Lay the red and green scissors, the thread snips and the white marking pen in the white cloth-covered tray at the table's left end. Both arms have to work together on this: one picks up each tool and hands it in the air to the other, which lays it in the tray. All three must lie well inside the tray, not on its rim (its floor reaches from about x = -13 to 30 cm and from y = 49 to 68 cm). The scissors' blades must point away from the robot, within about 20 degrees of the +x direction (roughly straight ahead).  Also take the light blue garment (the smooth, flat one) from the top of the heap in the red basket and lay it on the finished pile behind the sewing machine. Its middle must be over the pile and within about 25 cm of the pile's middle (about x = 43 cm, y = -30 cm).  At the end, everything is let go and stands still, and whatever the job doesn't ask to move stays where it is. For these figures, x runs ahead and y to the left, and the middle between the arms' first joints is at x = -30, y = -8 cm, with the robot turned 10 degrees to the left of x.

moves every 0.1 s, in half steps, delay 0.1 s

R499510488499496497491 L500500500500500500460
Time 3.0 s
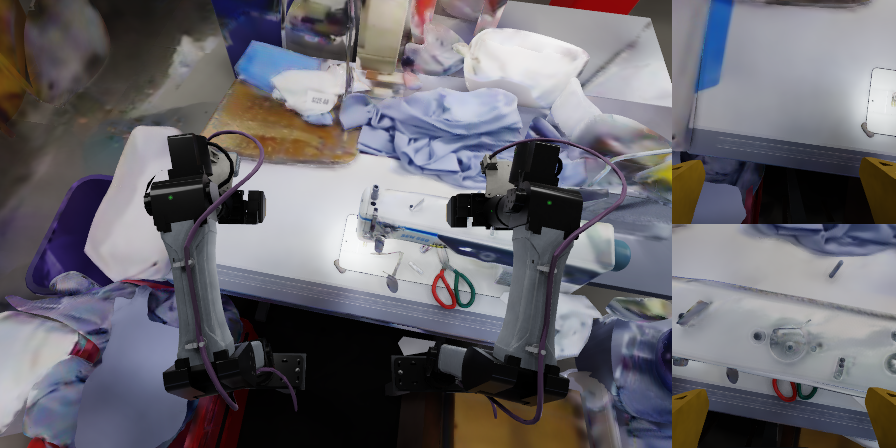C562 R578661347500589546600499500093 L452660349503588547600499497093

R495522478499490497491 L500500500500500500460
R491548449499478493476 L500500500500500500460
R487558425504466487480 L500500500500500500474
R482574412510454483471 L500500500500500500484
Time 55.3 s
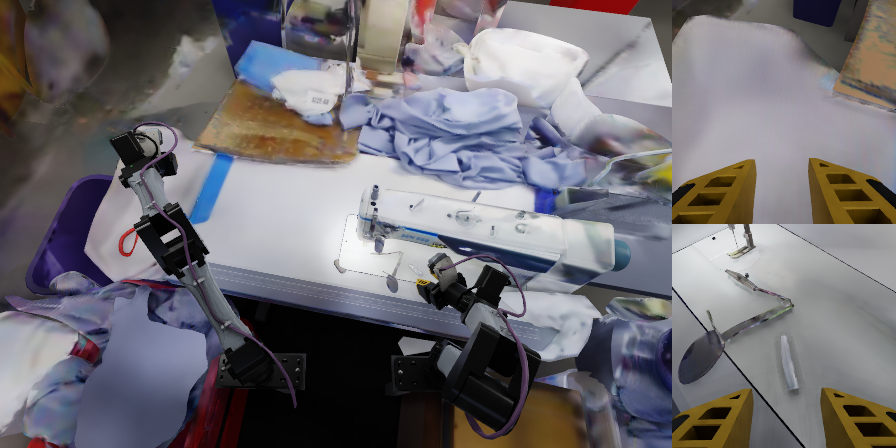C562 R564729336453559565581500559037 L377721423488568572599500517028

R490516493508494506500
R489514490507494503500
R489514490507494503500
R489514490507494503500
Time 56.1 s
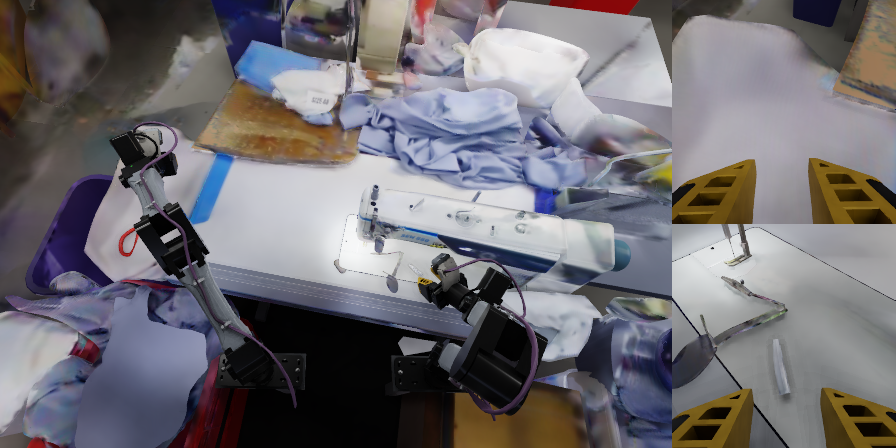C562 R565730338450553568581500559037 L377721423488568572599500517028

R488514488506494505500
R486514487505494504500
R486514487505494504500
R486516487505494504500
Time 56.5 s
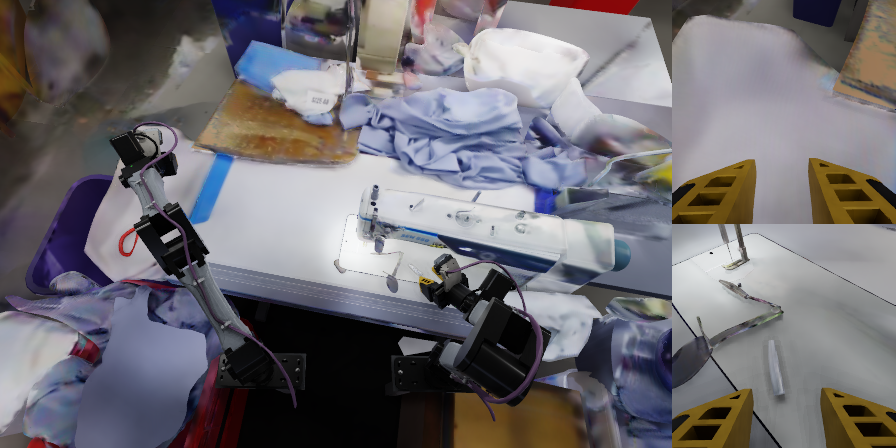C562 R566730339449550570581500559037 L377721423488568572599500517028

R486516487506494505500
R489512490507496503500
R494506495508496502500
R495506496508496502500
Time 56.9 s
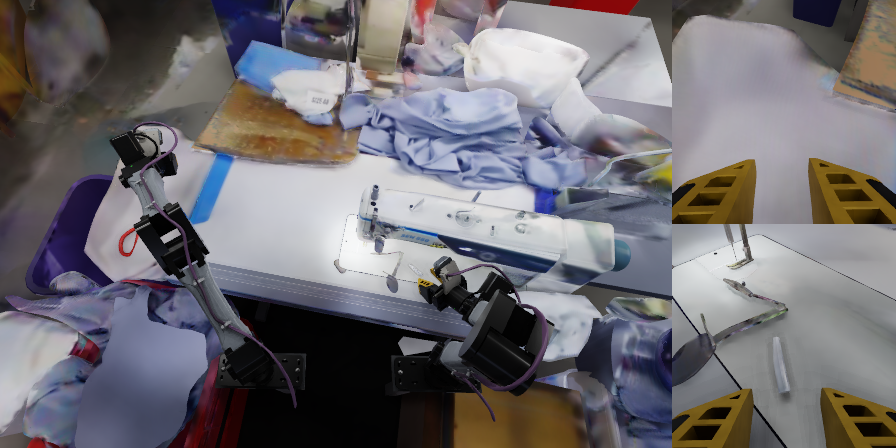C562 R565731338447548570580501560037 L377721423488568572599500517028

R495506493505496503500
R493508492505498504500
R493506492
R491508491
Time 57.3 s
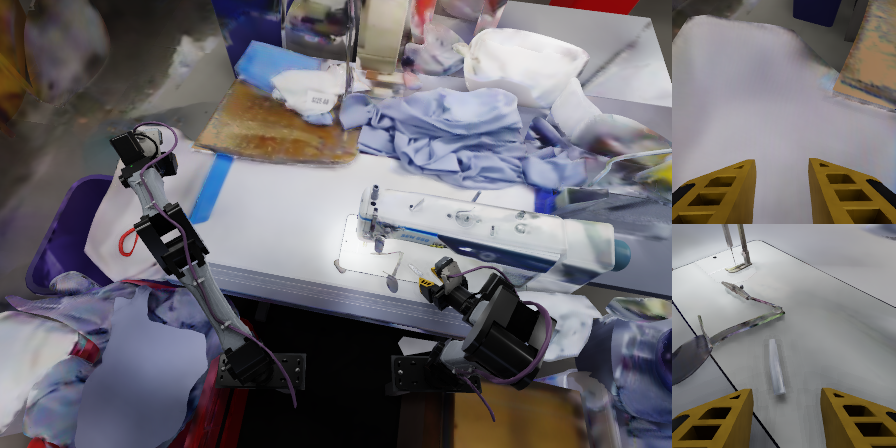C562 R566731338446545571580499560037 L377721423488568572599500517028

R493506492
R495502496
hold
hold
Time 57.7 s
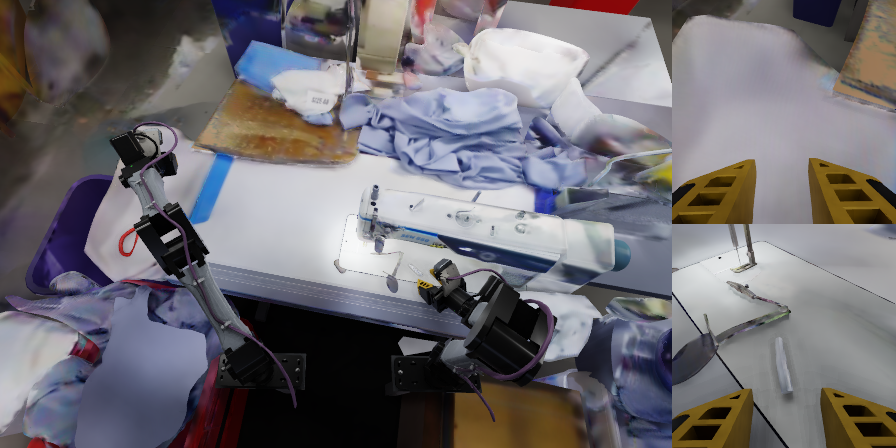C562 R565731337446544571579500561037 L377721423488568572599500517028

hold
R497504501
R496504503498498499500
R494506508
R492508512
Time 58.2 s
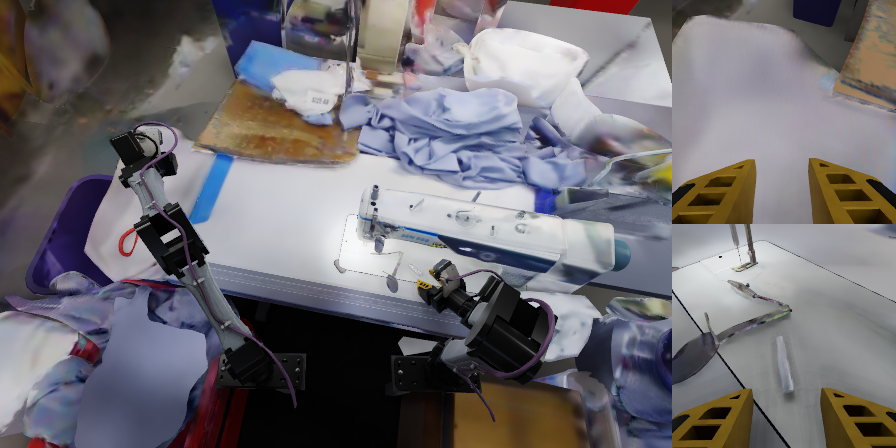C562 R565732337445544571579500561037 L377721423488568572599500517028

R490510515496498498500
R490510517
R493510519494502499500
R498512519495504497500
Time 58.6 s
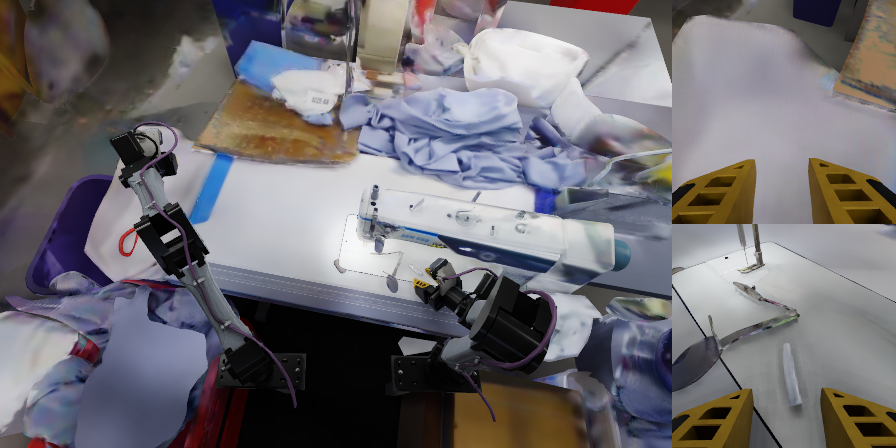C562 R562733339442543569577500564037 L377721423488568572599500517028

R500512518493506497500
R502510519494506495500
R503508517495506496500
R504510515495506497500
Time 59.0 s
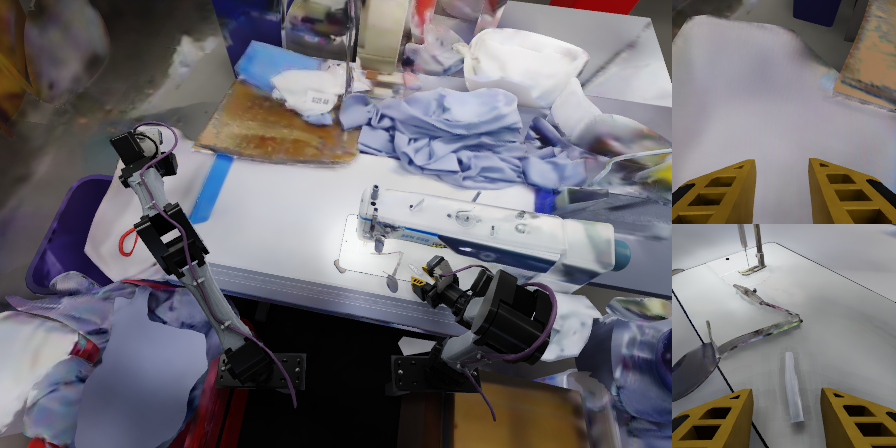C562 R561733340441543569576500565037 L377721423488568572599500517028

R505510513495506497500
R506508512495506496500
R506506512495506496500
R506506510494506495500
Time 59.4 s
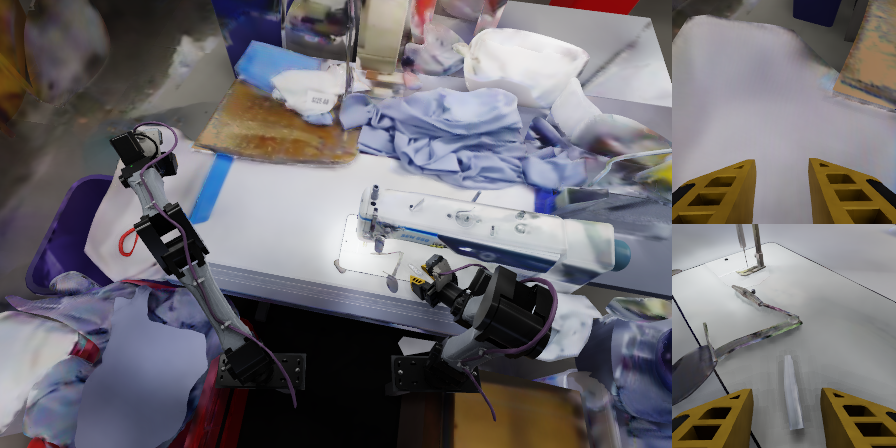C562 R560734341441543569576500565037 L377721423488568572599500517028

R507508508494506495500
R507508508493506497500
R507504508495506497463
R505502507496504498463
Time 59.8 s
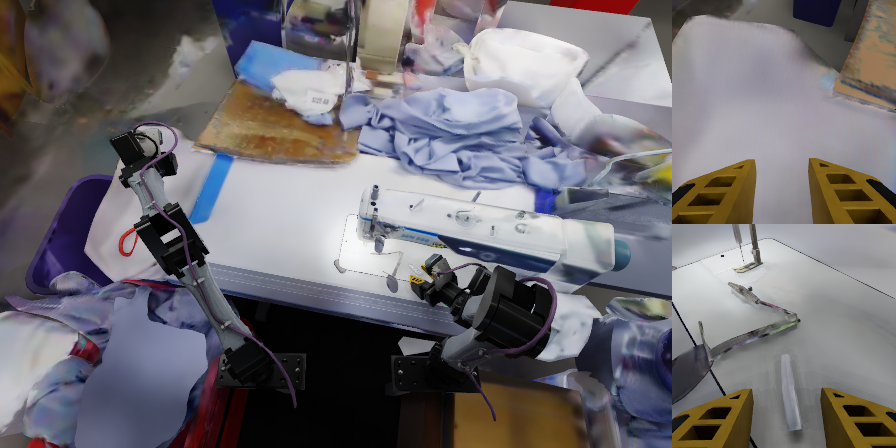C562 R561734342443545569577500564026 L377721423488568572599500517028

R505502504498504499486
R505502504499502497494
R505502503499502497494
R505502503499502497494
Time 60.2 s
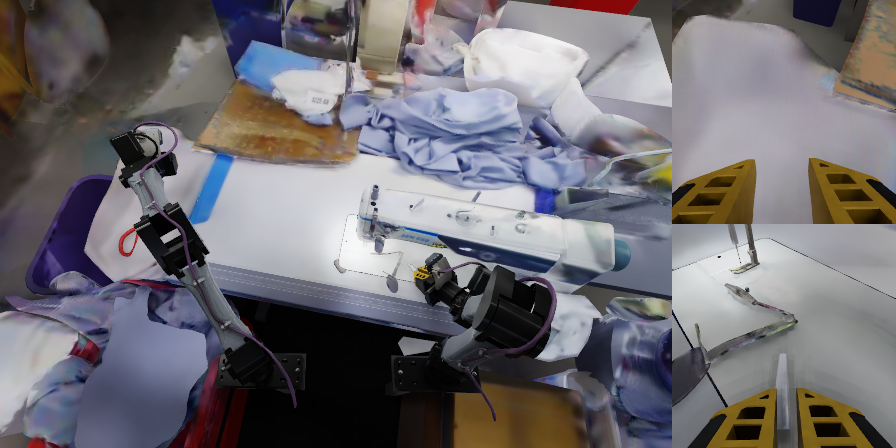C562 R561734342443545569577501563007 L377721423488568572599500517028

R504502502
R504502502
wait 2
R503498495
R503496490
R502490477
R501486465
R476470462502488501494
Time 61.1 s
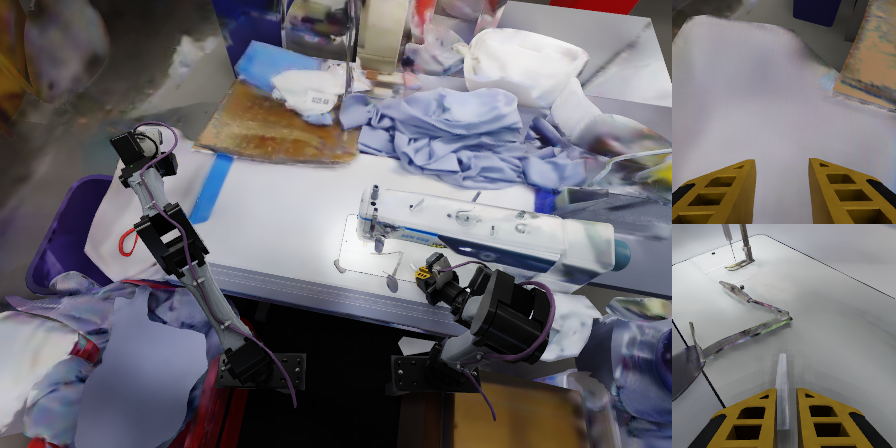C562 R562734342446547570579500561007 L377721423488568572599500517028

R447460462504478502494
R418452458505468503494
R402450455505464504494
R384446446501458507494 L510492494501508503500
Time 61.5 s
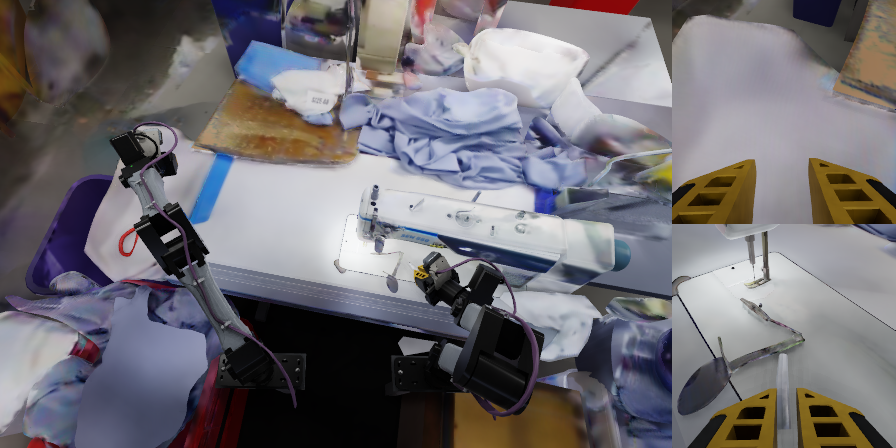C562 R557726340443546568573492567007 L377721423488568572599500517028

R373444441497454512494 L520486490503514504500
R367446440490450515494 L547468476506530510506
R371446445485448517494 L569440467513544515506
R368432457478448514494 L585386461529556527507
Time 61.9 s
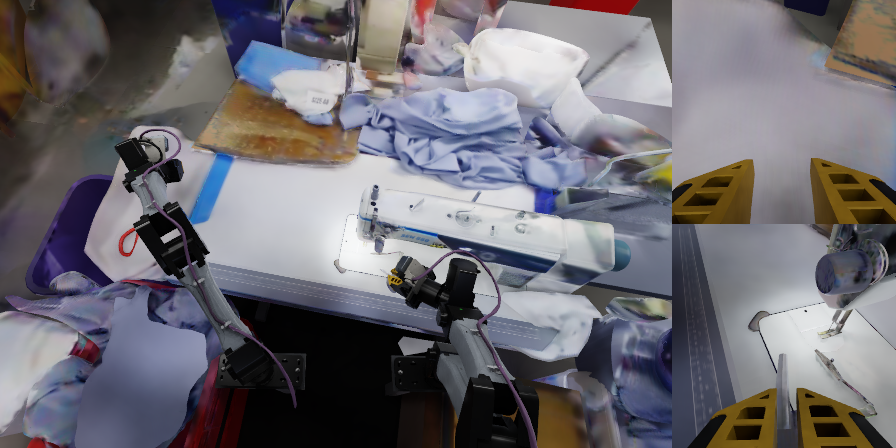C562 R537717332426544551552490585007 L382729419495572570599497511032

R359416466476448513494 L589338467545564540505
R352408476470452508494 L600326463558570550506
R353410483465460503494 L607334458563574554500
R358416505465472499494 L616348447569576564506
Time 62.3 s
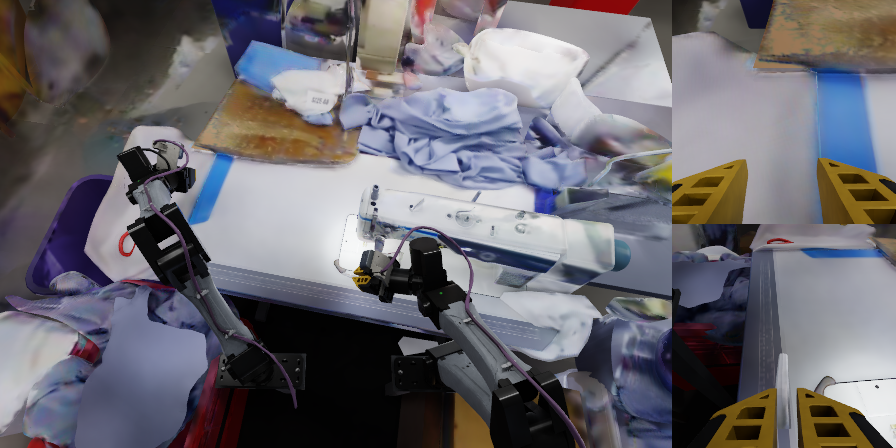C562 R512703327413544521523499597007 L396716411508563578598508483040

R363416521470480497494 L627356439573576570505
R377414557485490499494 L633354431581574581500
R390420582493494501494 L639348427589572587500
R411430611505498504494 L642346422596570595500
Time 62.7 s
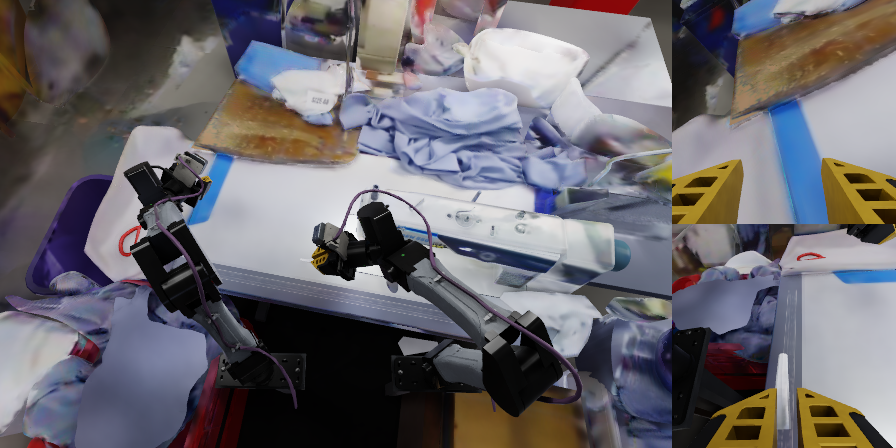C562 R489688333412548506511509599007 L415702399522543587581541459045

R422434627512496508494 L641350414601566599500
R432438632519492511494 L636358410602558602500
R437440636525488517494 L634366405604552603500
R446446627529486518494 L622380408598542596500
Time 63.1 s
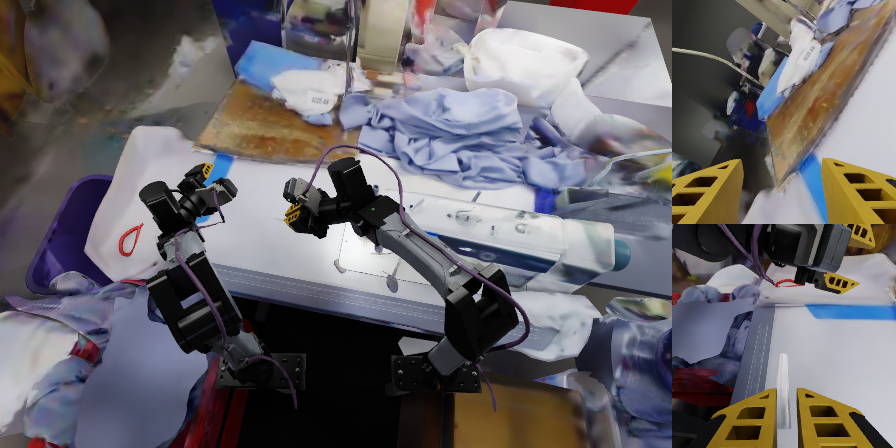C562 R475677355411545510513503599007 L435685386537518591542584467045

R450450609529484518494 L612394410595534590500
R460460574525480517494 L586418426576524572500
R470468548522480515494 L566436441560516555500
R482480524515482511494 L542454458544510539500
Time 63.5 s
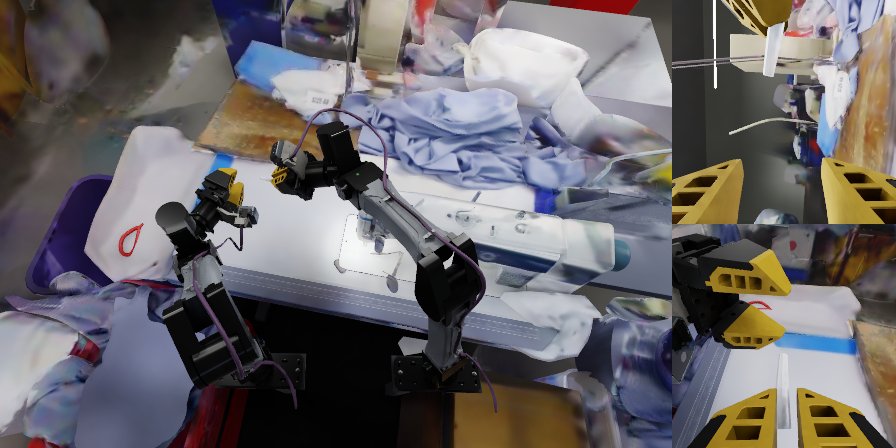C562 R467671374409539515512490599007 L450672375550499587503600500045

R489486515511484510494 L532470466531506528500
R492492507507484508494 L522482473520502518500
R495496502505484507494 L519488478514500513500
R496500500503486508494 L516490481509500509500
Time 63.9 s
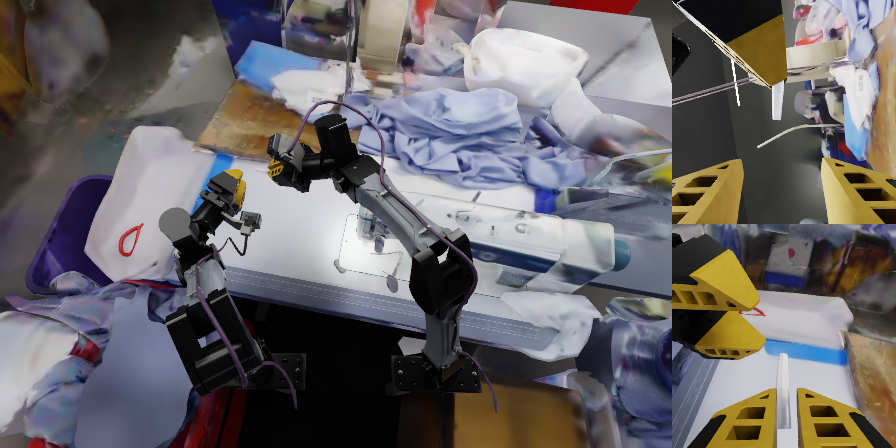C562 R466668377408536516511485598007 L453668373553494584491599513045

R498502499503486508494 L515492483508500506500
R498502499503486508494 L513492482506500505500
R498502499501486507494 L513492482506500505500
R496502500504488506494 L509494486505500504500
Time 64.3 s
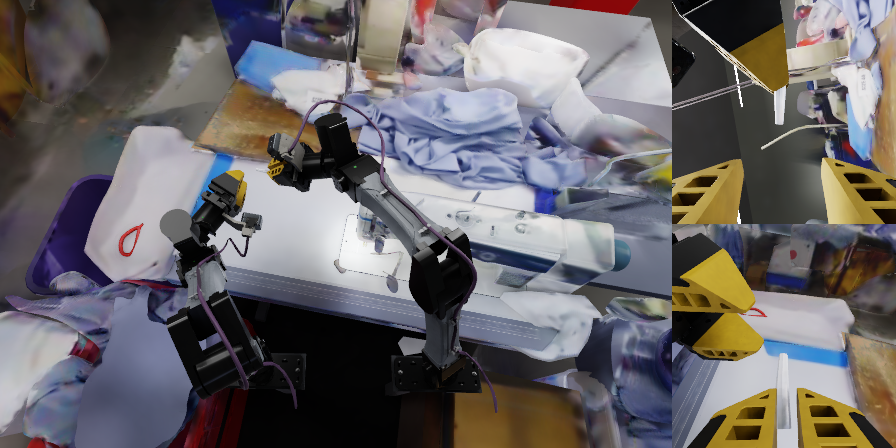C562 R466669377408536514510486598007 L454668371554493584489598515045

R495496497504490506494 L505496494
R494488495505494504494
R496484498505496504494
R498488499
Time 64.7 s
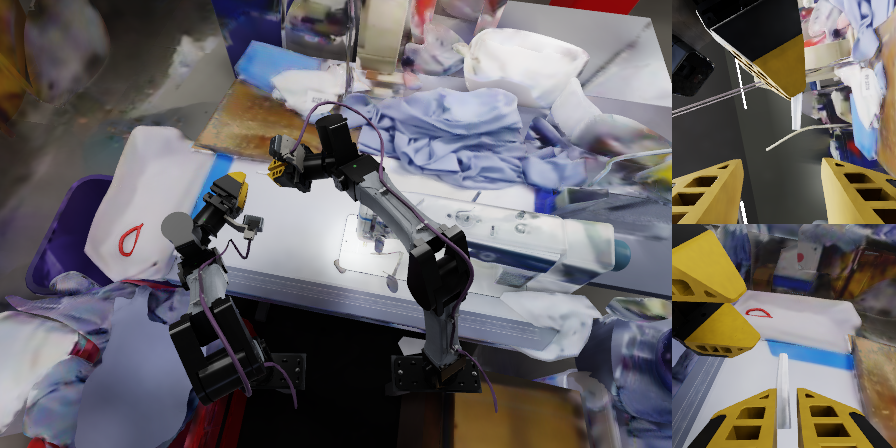C562 R466670377407534510506486599007 L455667370554493584487598517045

R498492499
hold
hold
hold
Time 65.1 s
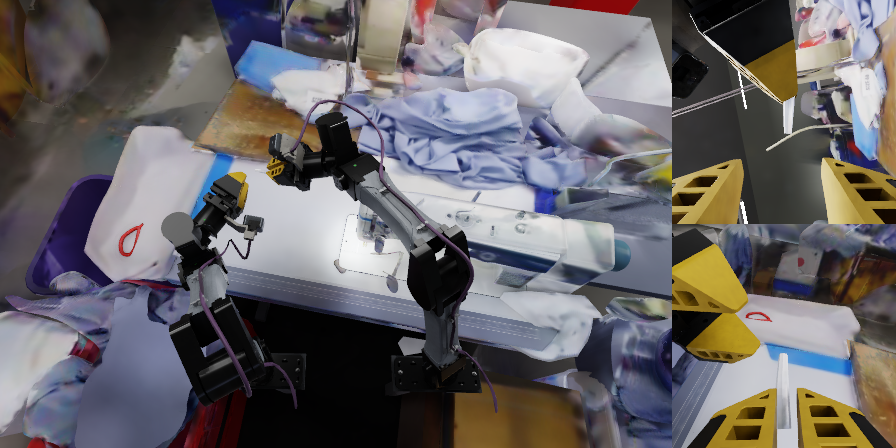C562 R465668377406533510505485599007 L455667370554493584487598517045

L505504504
L511506510
L519508520
L520510527
L514510536499492497500
L505510540499490497500
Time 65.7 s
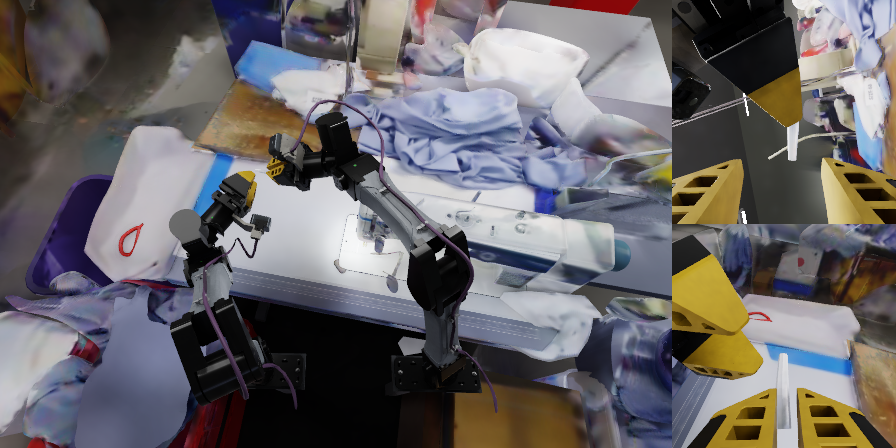C562 R465668377406533510505485599007 L461667371558492581487597518045

L499508544497488496500
L496500545500490500500
L494494541502490501500
L490490540502490501500
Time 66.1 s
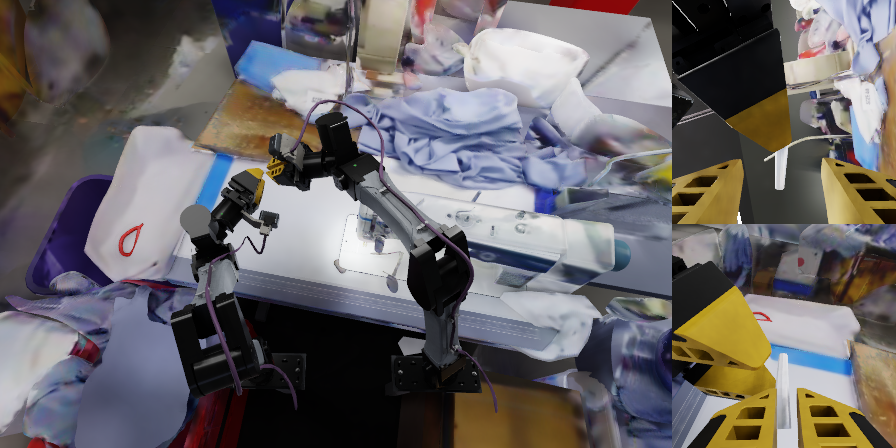C562 R465668377406533510505485599007 L464669374557493582488598517045

L488492534500492500500
L487494532500492500500
L487496527498492499500
L488500525498494499500
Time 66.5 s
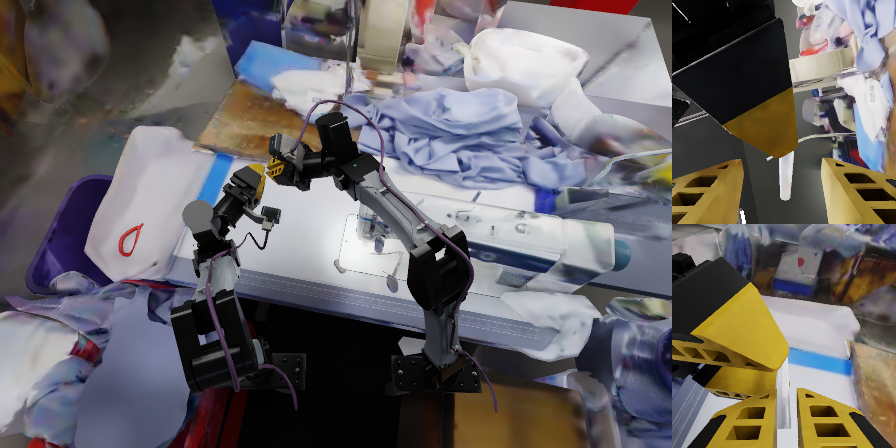C562 R465668377406533510505485599007 L464668376556492582487598518045

L486498524499494497500
L486498524499494497500
L487496523499494497500
L490494517
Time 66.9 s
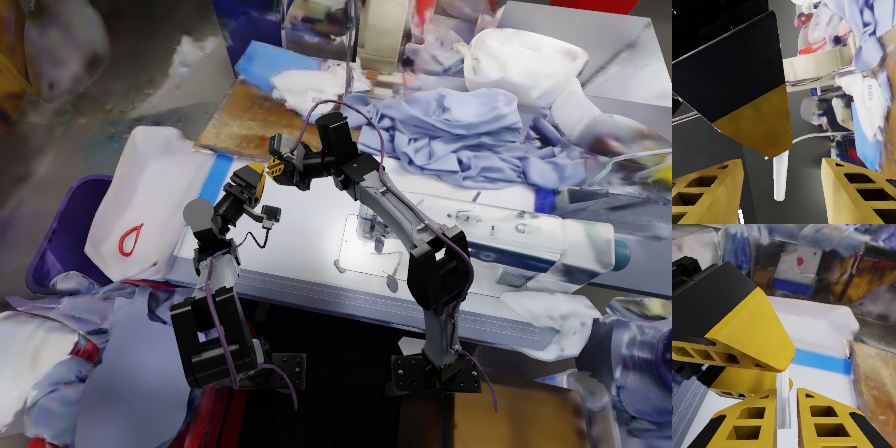C562 R465669377406533510505484599007 L464668377556493583487598517045

L493494510500496500460
L496500505498498499460
L499502502498500499476
L500498500500500500493
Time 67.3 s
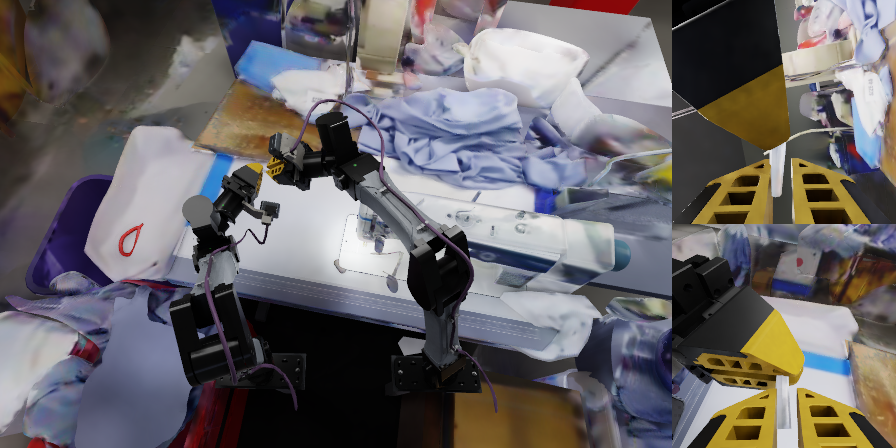C562 R465668377406533510505484599007 L463668379553493584487598516007

R503504499 L500498500500500500494
R503504499 L500498500500500500494
hold
R501504498
R501504498
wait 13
R501502498500500500516
R499502497500500500516
R501502498500500500513
